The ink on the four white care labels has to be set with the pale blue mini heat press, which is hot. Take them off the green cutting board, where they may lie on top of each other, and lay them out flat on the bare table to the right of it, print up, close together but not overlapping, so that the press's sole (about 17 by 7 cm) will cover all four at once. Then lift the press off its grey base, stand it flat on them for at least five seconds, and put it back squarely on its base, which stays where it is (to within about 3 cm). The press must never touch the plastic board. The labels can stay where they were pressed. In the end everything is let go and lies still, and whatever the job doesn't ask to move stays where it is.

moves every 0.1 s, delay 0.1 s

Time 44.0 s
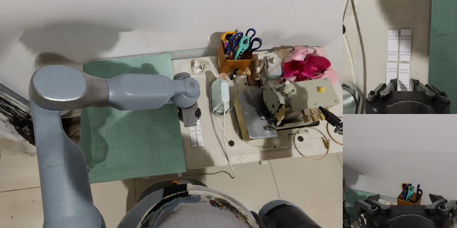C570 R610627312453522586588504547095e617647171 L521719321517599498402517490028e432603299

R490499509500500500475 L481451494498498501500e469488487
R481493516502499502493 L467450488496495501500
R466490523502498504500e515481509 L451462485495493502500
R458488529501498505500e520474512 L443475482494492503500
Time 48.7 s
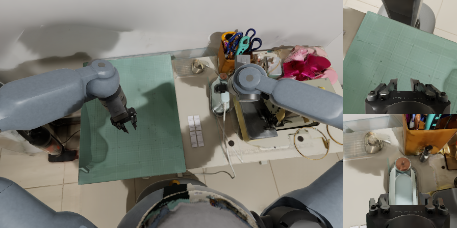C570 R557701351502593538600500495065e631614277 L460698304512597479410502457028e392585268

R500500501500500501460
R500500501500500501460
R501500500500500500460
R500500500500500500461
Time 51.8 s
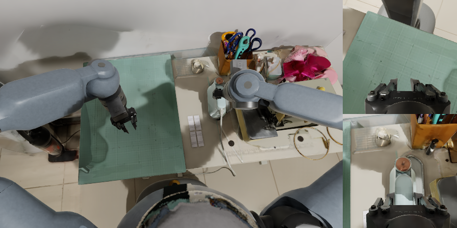C570 R547694337500592538600500498041e629609280 L460698304512597479410502457028e392585268

R462502444499493500490e482487521
R464502445499493499490
R470509452499494499490
R475515459499495500490
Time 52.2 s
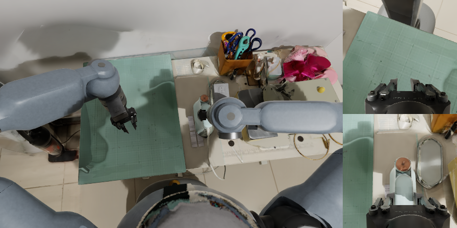C570 R532694317497593538600501506041e622606288 L460698304512597479410502457028e392585268

R487521476e480498518
R496524487e486497511
R502516497
R502508499
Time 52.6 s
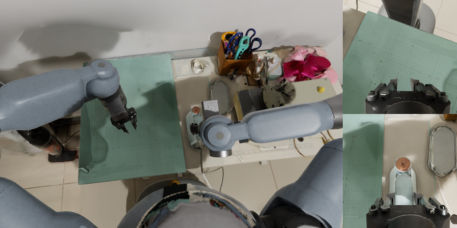C570 R528701311496593537600501508041e616606294 L460698304512597479410502457028e392585268

R501506499
R501507498
R501507498e495493503
R501506498e494491503
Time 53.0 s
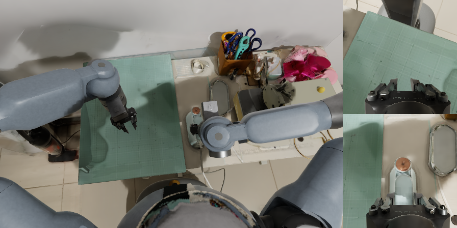C570 R528703311496593537600501508041e616605294 L460698304512597479410502457028e392585268

R502503500
R502502499
R501502499
R501502499
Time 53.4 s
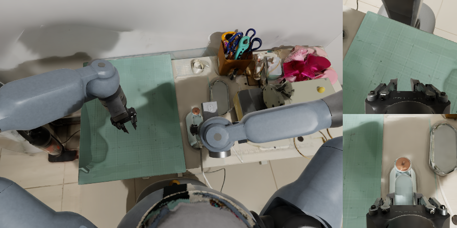C570 R528703311496593537600501508041e615604295 L460698304512597479410502457028e392585268

R501502498
R501502499
hold
hold
hold
R500502499
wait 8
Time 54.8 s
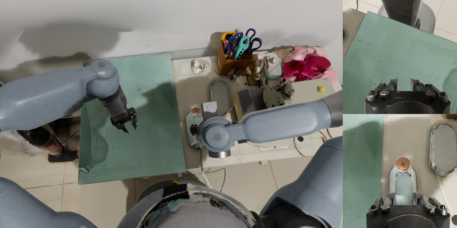C570 R528703311496593537600501508041e615604295 L460698304512597479410502457028e392585268

hold
hold
hold
hold
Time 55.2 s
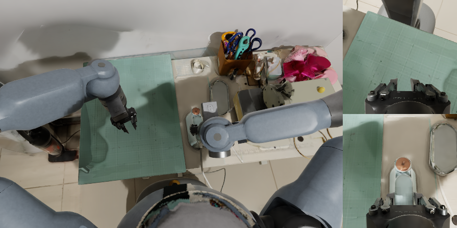C570 R528703311496593537600501508041e615604295 L460698304512597479410502457028e392585268

hold
hold
hold
hold
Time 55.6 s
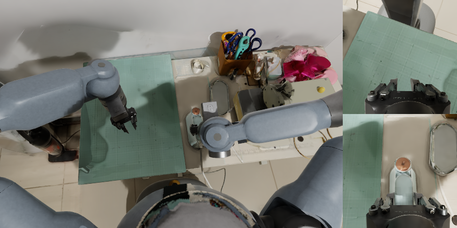C570 R528703311496593537600501508041e615604295 L460698304512597479410502457028e392585268

hold
hold
hold
hold
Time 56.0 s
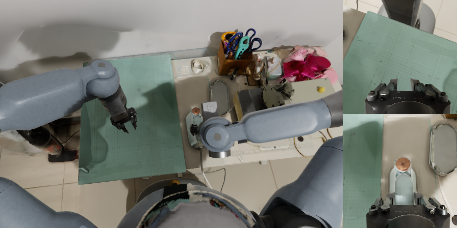C570 R528703311496593537600501508041e615604295 L460698304512597479410502457028e392585268

hold
hold
hold
hold
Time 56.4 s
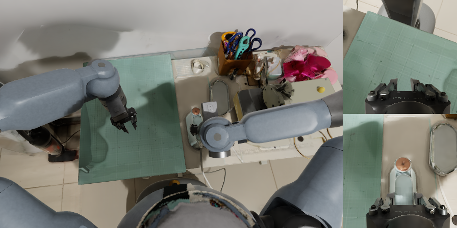C570 R528703311496593537600501508041e615604295 L460698304512597479410502457028e392585268

hold
hold
hold
hold
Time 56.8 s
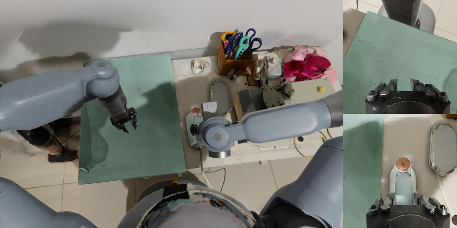C570 R528703311496593537600501508041e615604295 L460698304512597479410502457028e392585268

hold
hold
hold
hold
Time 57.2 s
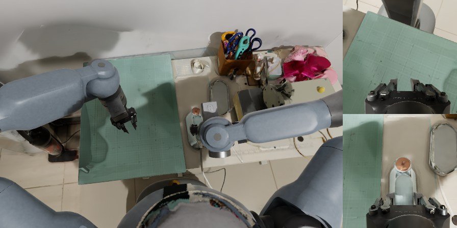C570 R528703311496593537600501508041e615604295 L460698304512597479410502457028e392585268

hold
hold
hold
hold
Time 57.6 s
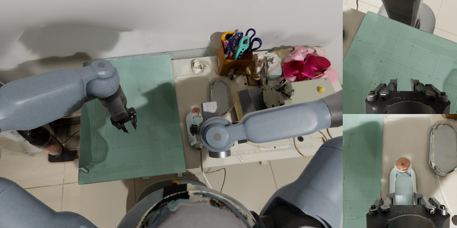C570 R528703311496593537600501508041e615604295 L460698304512597479410502457028e392585268

hold
hold
hold
hold
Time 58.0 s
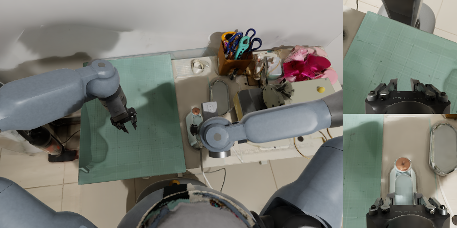C570 R528703311496593537600501508041e615604295 L460698304512597479410502457028e392585268

hold
hold
hold
hold
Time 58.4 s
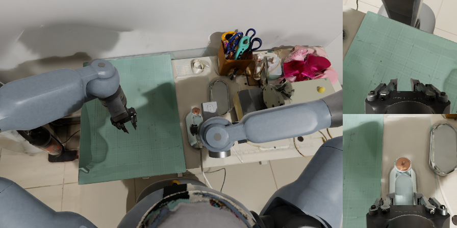C570 R528703311496593537600501508041e615604295 L460698304512597479410502457028e392585268

hold
hold
hold
hold
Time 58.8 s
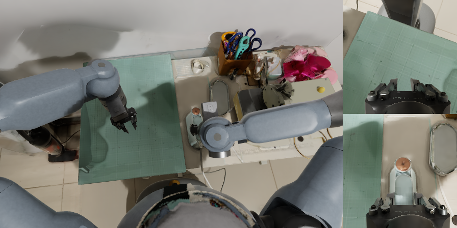C570 R528703311496593537600501508041e615604295 L460698304512597479410502457028e392585268

hold
hold
hold
hold
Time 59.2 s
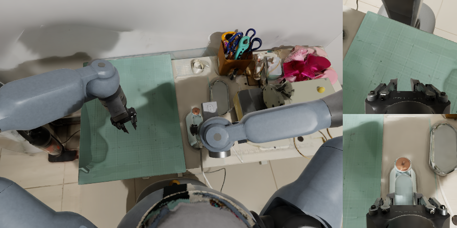C570 R528703311496593537600501508041e615604295 L460698304512597479410502457028e392585268

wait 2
R500500501
R500499503
R500497503
R500496502
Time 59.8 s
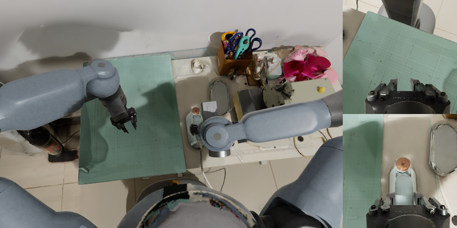C570 R528703312496593537600501509041e615603295 L460698304512597479410502457028e392585268

R500494501
R500491502e499490499
R500488504e500488497
R500486504
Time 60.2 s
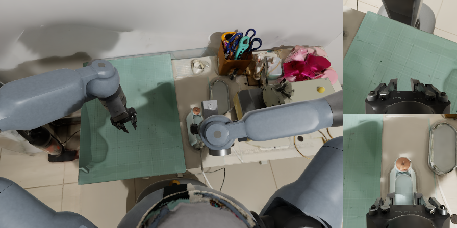C570 R528701312497593536600500508041e616601293 L460698304512597479410502457028e392585268

R508483514501501500490
R516478528501502500490
R525483545502505501490
R530490553502505501490
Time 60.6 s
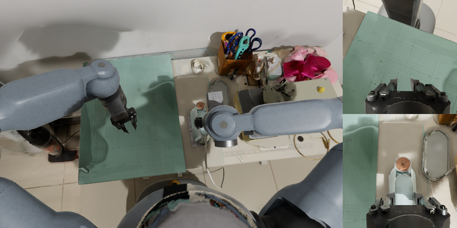C570 R534696320497593536600500507041e621599288 L460698304512597479410502457028e392585268

R536496556502506500490
R536496556502506500490
R535496555501506500490
R535497555501506500490
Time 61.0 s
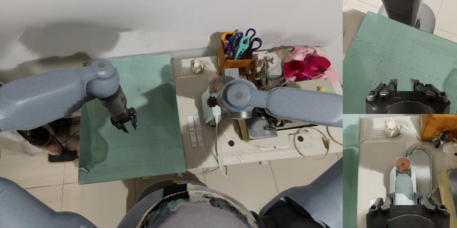C570 R548696339500593536600500501041e628601281 L460698304512597479410502457028e392585268

R528501544502506500490
R521505532502504500490
R509505514
R504501507
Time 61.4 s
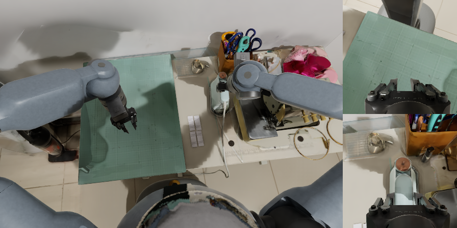C570 R557699351502593537600500496041e629602279 L460698304512597479410502457028e392585268

R500499503
R500500503
R500501503
R500501502
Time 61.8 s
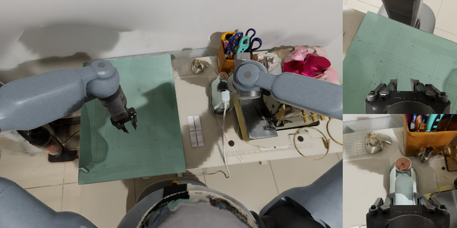C570 R557700352502593537600500496041e629602280 L460698304512597479410502457028e392585268

R500501500
R499500499
hold
Re502505498
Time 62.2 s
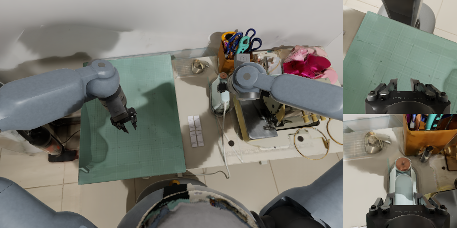C570 R557701351502593537600500495041e629603280 L460698304512597479410502457028e392585268

Re502505498
hold
hold
R500499500500500500525
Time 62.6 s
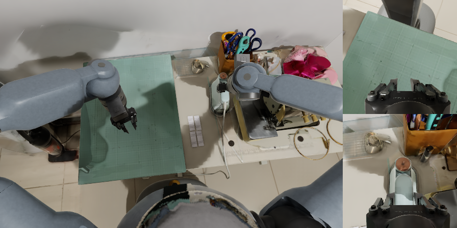C570 R557701351502593537600500495041e629604280 L460698304512597479410502457028e392585268

R500499501500500500525
R500499501500500500522
R502501499500501500507
R501501499
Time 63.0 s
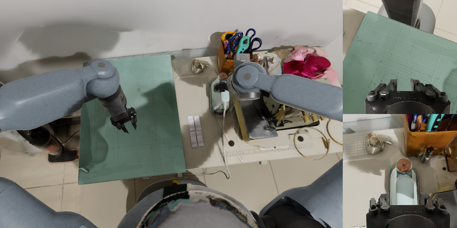C570 R557700352502593538600500495064e629604279 L460698304512597479410502457028e392585268

hold
R500497497
R500493495501500500500
R500477487503500500500
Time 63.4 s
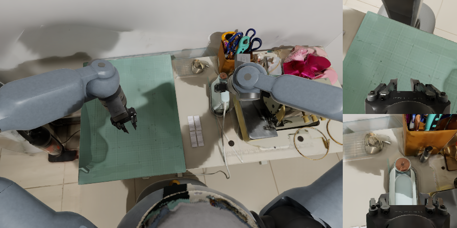C570 R557699351502593538600500495064e630603277 L460698304512597479410502457028e392585268

R499465479504500501500
R497459476505499501500
R497460476505499500500
R497472483504499501500
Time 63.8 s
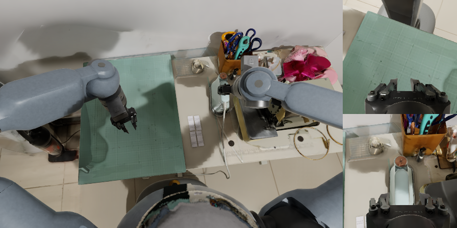C570 R558684342502590543600500495064e634602271 L460698304512597479410502457028e392585268

R498483490503500501500
R500494495
R498497499
hold
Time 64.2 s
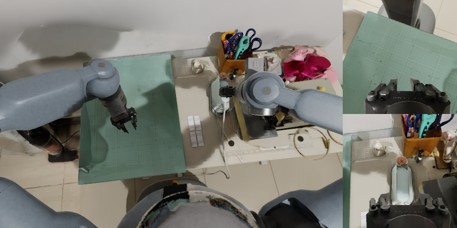C570 R557680339502589545600501495064e636602267 L460698304512597479410502457028e392585268

hold
hold
hold
hold
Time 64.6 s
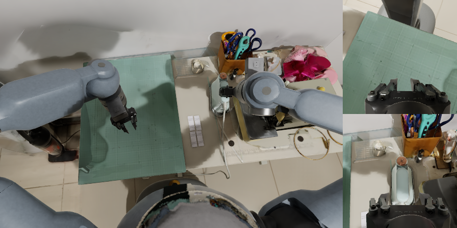C570 R557680339502589545600501495064e636602267 L460698304512597479410502457028e392585268

hold
hold
hold
hold
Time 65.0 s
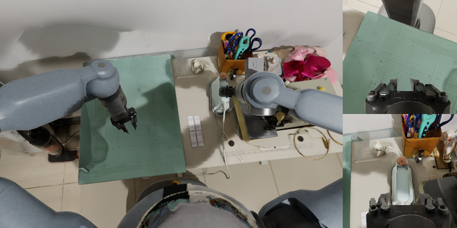C570 R557680339502589545600501495064e636602268 L460698304512597479410502457028e392585268

hold
hold
hold
hold
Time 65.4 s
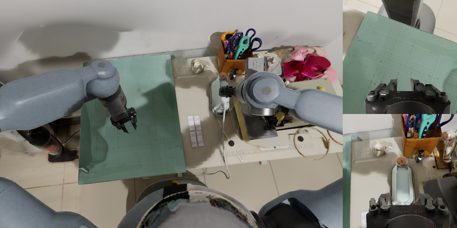C570 R557680339502589545600501495064e636602268 L460698304512597479410502457028e392585268

done
